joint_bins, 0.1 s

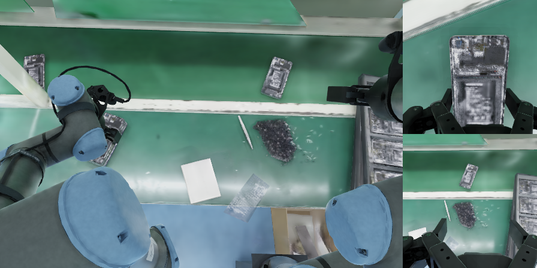R joints -73 -53 -112 -76 82 16, 374 -301 431, 50 0 -87, -2 -100 -1, 88. L joints -62 -95 -133 -41 90 46, 414 308 36, 0 0 -100, -33 -94 0, 75. Camera 79 0 958, 36 0 -93, 3 -100 1

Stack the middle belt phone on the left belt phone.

128 128 128 128 128 128 255 128 127 128 128 129 128 255
